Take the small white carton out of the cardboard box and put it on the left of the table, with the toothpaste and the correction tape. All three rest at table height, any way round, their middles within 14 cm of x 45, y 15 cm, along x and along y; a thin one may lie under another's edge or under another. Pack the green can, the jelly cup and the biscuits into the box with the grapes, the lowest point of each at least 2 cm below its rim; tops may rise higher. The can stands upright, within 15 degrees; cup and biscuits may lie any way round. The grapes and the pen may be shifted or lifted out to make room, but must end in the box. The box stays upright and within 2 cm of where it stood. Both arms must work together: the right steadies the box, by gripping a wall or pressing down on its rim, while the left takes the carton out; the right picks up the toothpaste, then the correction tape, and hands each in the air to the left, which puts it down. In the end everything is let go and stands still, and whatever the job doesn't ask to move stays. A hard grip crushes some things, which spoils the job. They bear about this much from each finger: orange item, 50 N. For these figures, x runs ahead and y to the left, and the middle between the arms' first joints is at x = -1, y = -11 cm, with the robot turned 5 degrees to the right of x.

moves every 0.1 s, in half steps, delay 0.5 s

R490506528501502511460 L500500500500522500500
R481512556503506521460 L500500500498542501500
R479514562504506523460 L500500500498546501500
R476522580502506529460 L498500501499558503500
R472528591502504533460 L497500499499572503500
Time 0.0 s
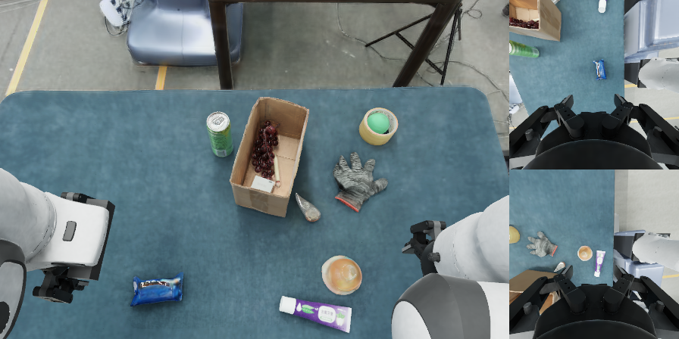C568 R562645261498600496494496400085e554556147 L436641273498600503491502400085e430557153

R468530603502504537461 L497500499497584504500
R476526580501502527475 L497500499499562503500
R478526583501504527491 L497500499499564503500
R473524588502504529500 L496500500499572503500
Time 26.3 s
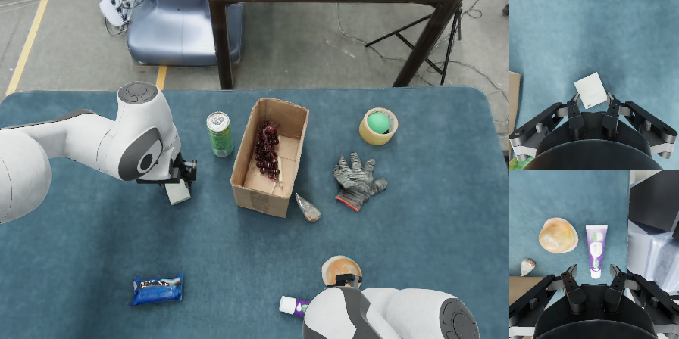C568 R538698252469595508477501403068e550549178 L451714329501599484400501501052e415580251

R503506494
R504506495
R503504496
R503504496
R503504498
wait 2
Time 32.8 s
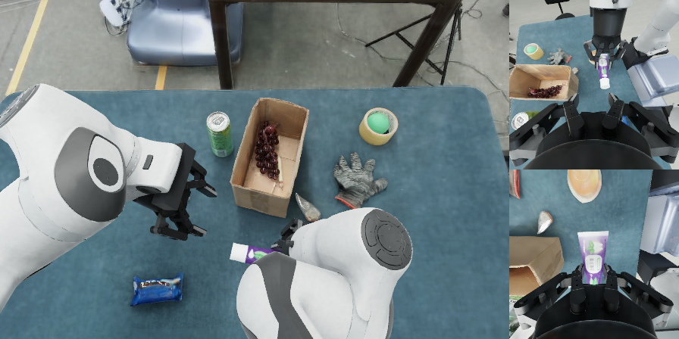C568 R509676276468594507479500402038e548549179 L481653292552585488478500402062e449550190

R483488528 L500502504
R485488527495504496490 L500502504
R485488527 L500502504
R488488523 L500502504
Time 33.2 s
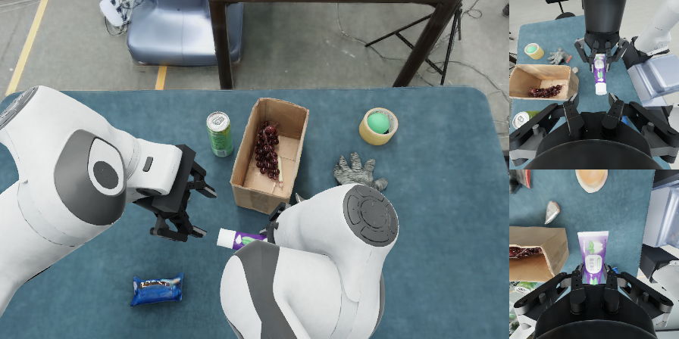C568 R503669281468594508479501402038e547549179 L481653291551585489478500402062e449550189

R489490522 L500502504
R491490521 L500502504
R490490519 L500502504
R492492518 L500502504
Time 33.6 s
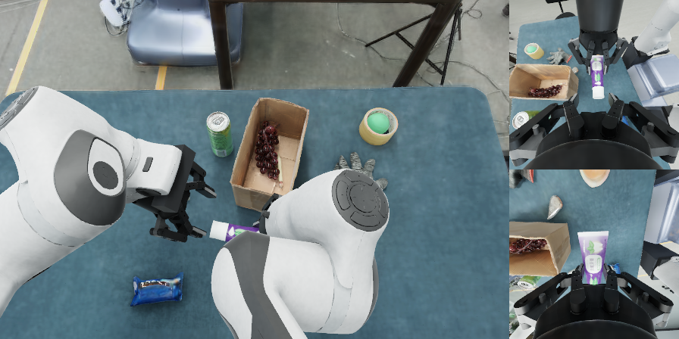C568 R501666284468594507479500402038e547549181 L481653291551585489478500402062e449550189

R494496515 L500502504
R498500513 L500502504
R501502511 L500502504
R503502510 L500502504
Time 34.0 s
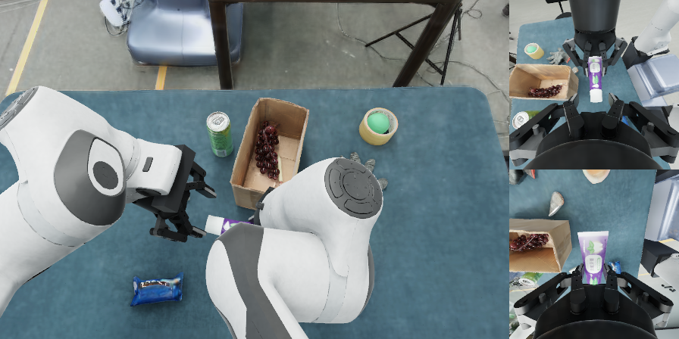C568 R499664286468594507479500402038e547549182 L481653291551585489478500402062e449550189

R503500510
R502500508
R501500506
R500500504
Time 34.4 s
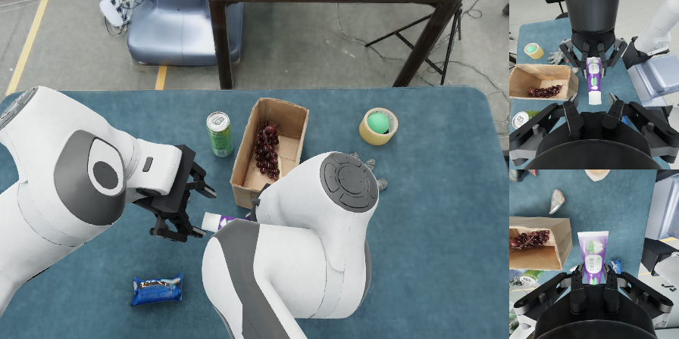C568 R498664286468594507479500402038e547549183 L481653292551585488478500402062e449550189

hold
hold
hold
hold
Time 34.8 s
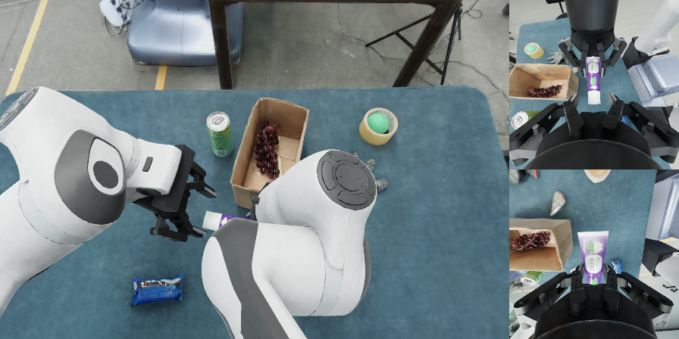C568 R498664287469595507478500403038e547549183 L481653292552585488478500402062e449550189

hold
L511518496
L522536495
L530552492
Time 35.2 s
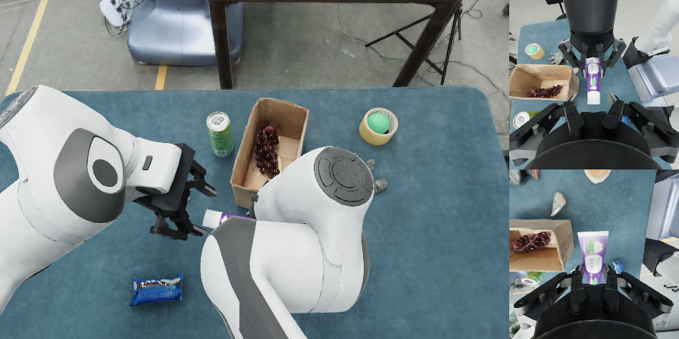C568 R498664288470595507477499403038e546549184 L481653292552585489478500402062e449550190

L534562491
L533560489
L530556488
L520538491
L514524492
L508512493
L503506494
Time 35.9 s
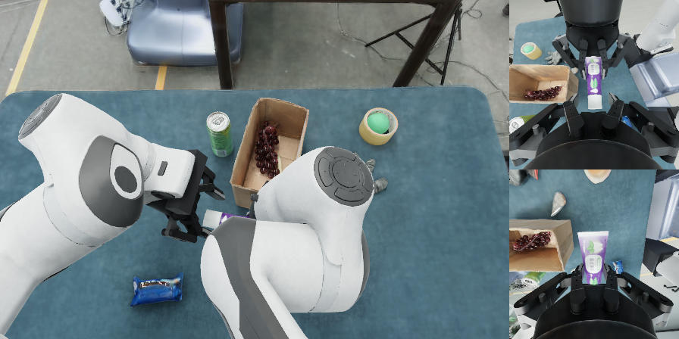C568 R498664288470595507477499403038e546549184 L485660292551585488477500403062e447550193

L503504494
L503504494
L503506494502498499460
L502504492500498500460
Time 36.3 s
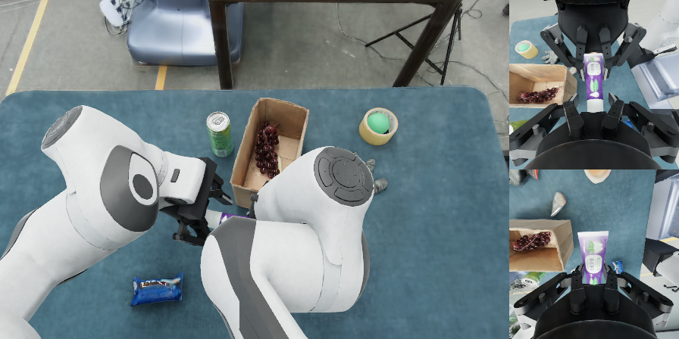C568 R498664288470595507477499403038e546549184 L487664292551585487477499403062e446550196

L499502494501500502460
L498500497501500502460
L496496500501500502469
L496496500501500502469
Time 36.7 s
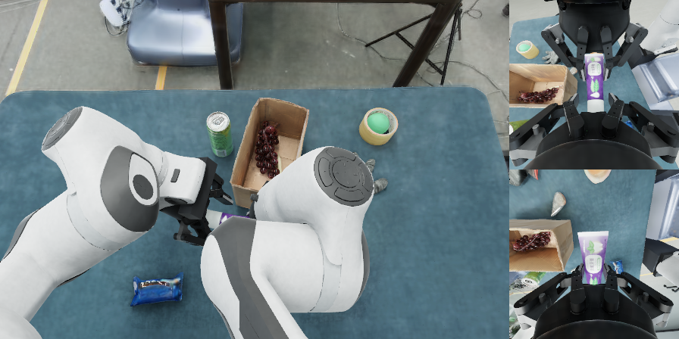C568 R498664288470595507477499403038e546549184 L488665292552584488478500403060e446550197

L496496500501500502469
L496496500
L496496500
L496496500
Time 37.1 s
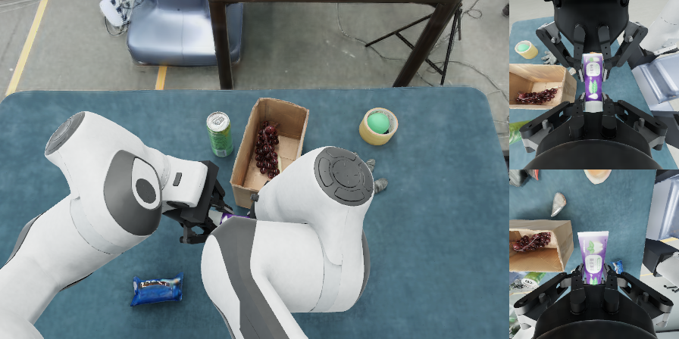C568 R499664288470595507477500403038e546549184 L488665291552584488478500403031e446550196

L496496500
L497498499
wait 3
R501500497501500502525
R501500497501500502525
R502500499501500502525
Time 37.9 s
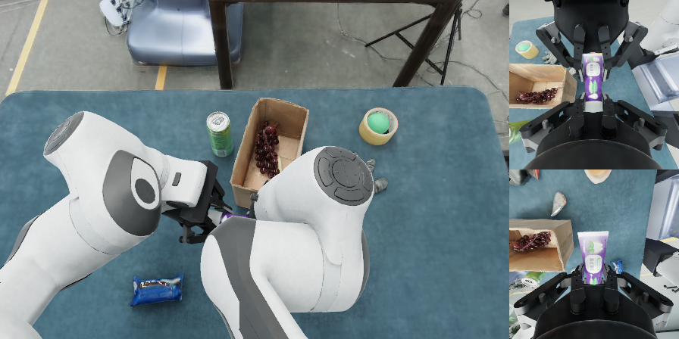C568 R498664288470595507477500403038e546549184 L488665291552585488478500402031e446550196

R502500499501500502517
hold
hold
hold
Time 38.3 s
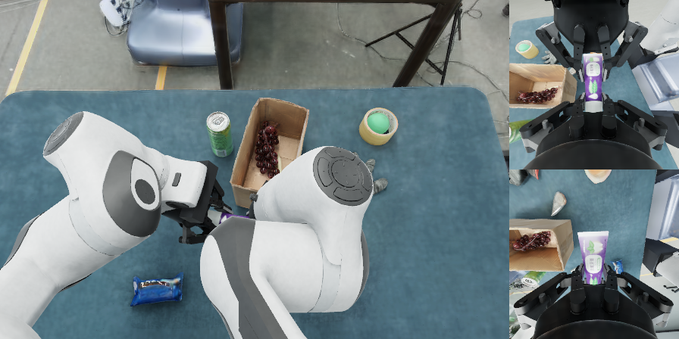C568 R498664288470595507477500403046e546549184 L488665291552585488478500402031e446550196

hold
hold
hold
hold
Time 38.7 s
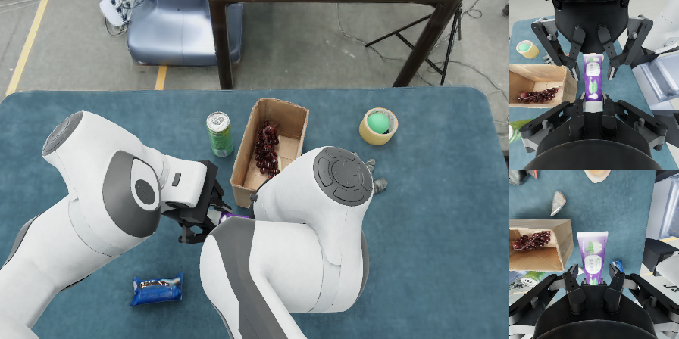C568 R498664288469595507477499403063e546549184 L488665291551585489478500402031e446550195

hold
hold
hold
R512474500
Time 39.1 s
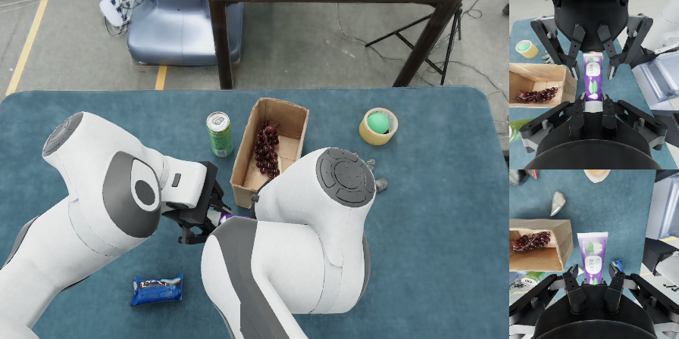C568 R498664287469595507477500403063e547549184 L488665291551585489478500402031e446550195

R521446497
R523436496
R542458506500504500488 L481496506
R558488518501508502488 L458492512
R575518527499512503490 L438488516
R562528521497510502500 L444488515
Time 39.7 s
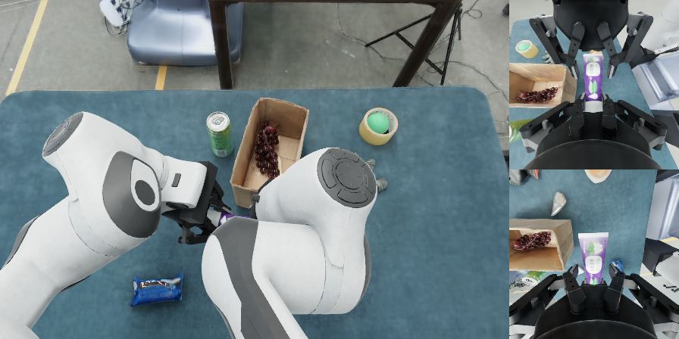C568 R499663288469595507477500403063e547549182 L488665291551585489478500402031e446550195

R563542527497510504500 L436502517
R559550536497512504500 L432516517
R565560544498512505500 L426530518
R552556540497510504500 L437532514
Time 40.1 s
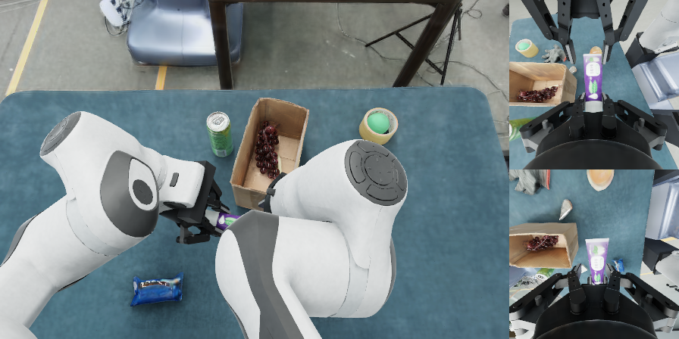C568 R506657289469594510474502403051e547549177 L484665291551585488478500402031e446550196

R555562542497510504500 L438546516499502494490
R556564544498512505500 L439556518
R560568547498514505500 L432566522
R551560538498512505500 L444558519
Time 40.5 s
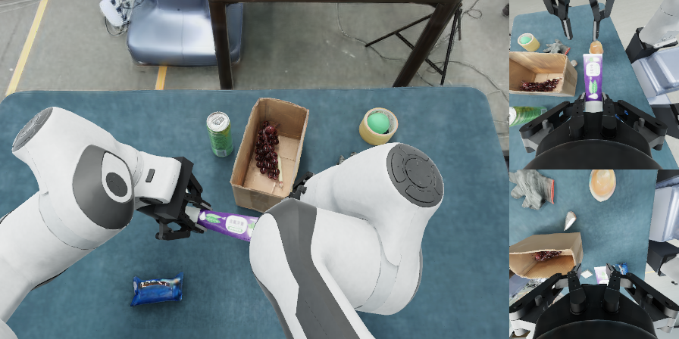C568 R516661292468594513468502405051e548549180 L475666293550586489479500402031e444550197

R548568537498512505500 L443560520
R546574538498512505500 L441564521
R550582541500512504500 L433568523
R541572537497510504500 L446556523
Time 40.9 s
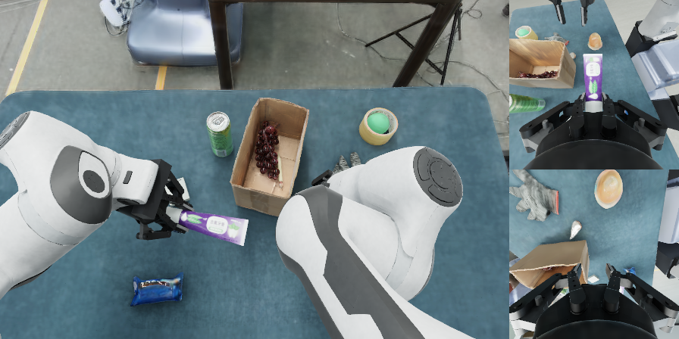C568 R525668296467593515463502407051e550549187 L466671294550586489479500402031e440550202

R533580534498510505500 L445558524
R527588536498512505500 L442560527
R525596537501514506500 L435564531
R519584535498510505500 L446554530
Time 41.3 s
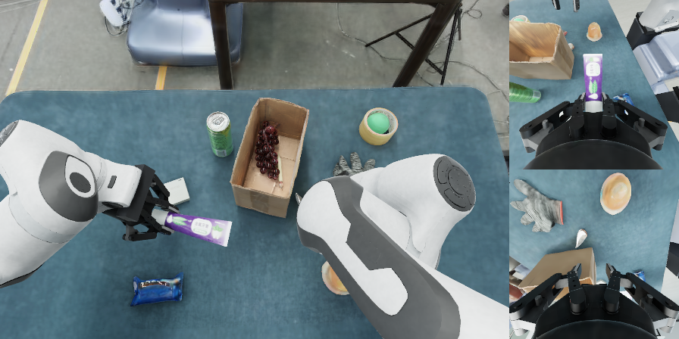C568 R533676300466592518457502410051e553550195 L457679295550586488478500402031e433551209

R516582532498508505500 L443558529
R510576535498508505500 L440564531
R510576535501510506500 L435570531
R504562532501508506500 L448558529
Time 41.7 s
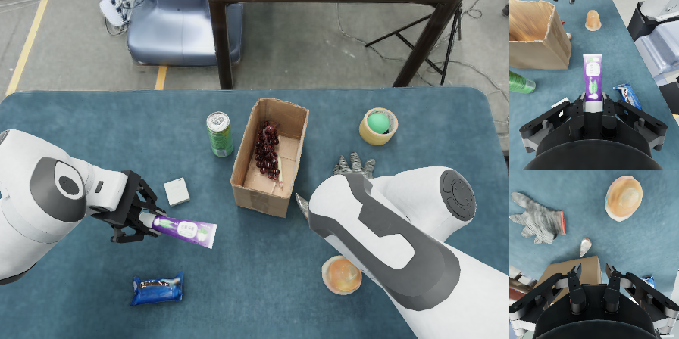C568 R538687301466592521451502413051e555552205 L448687296550586488478499402031e426553215

R499546528500504504500 L462562526e449540556
R495528528 L474562523e456540552
R492516527 L481562520
R491510525 L487558518
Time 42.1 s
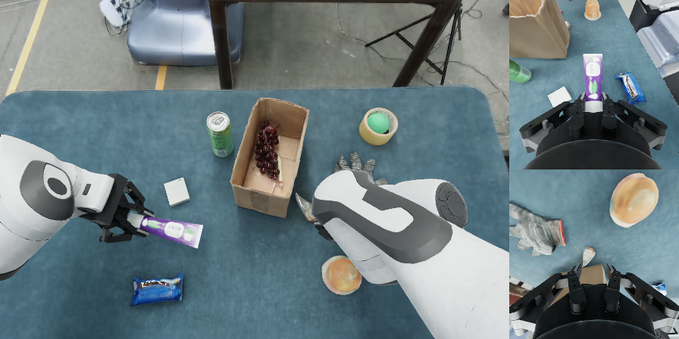C568 R541697303466591523447501415051e557555214 L440694298550586488478499402031e418556221

R492510523 L490552519
R493510520 L492540518
R494512517 L494536517
R496512514 L495534516
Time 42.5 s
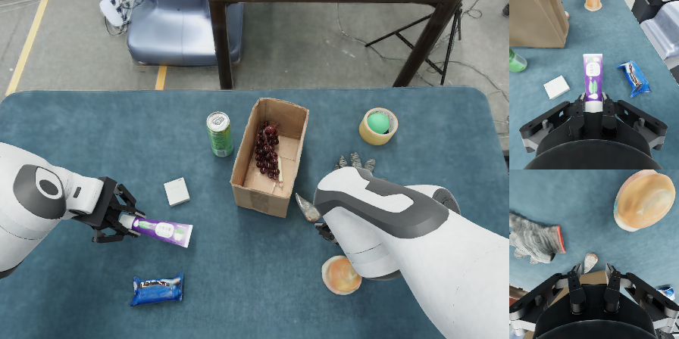C568 R542701303466591523446501416051e559558219 L434702299552585488479499402031e412560227

R498510508 L495534516
R499506503 L497534515
L497536515
R501496497 L496532514
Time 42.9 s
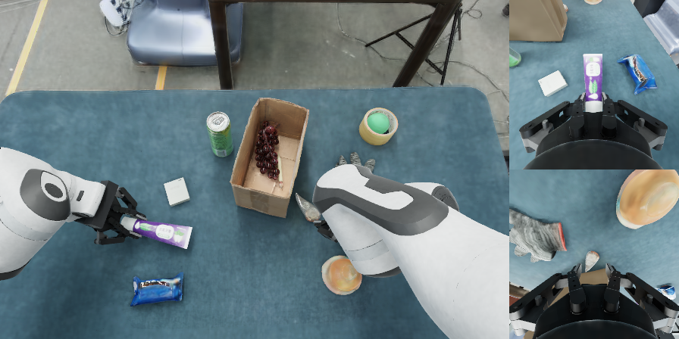C568 R541701305465591524446501416051e559558220 L434707299552584488479499402031e409563230

R501494497 L494526515
R501494497 L494522515
R501494497 L494518515
R501494497 L494516515
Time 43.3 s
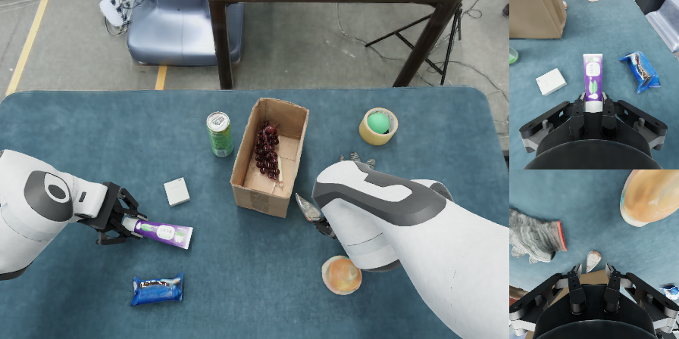C568 R541703306464590523445500416051e560560222 L434709299552584488479499402031e408564232

R501494497 L496516514
R501494497 L497514511
R501494497 L498512508
R501494497 L500506504
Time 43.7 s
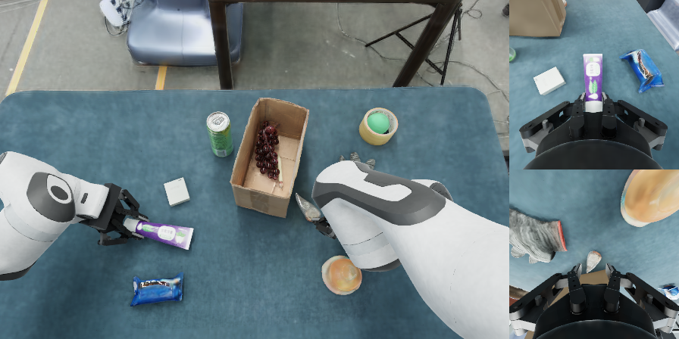C568 R541703307464590523445500416051e560560222 L434711299552584488479499402031e407566233

R500496496
R500498496
R501500493 L499496498
R501500493 L499496498
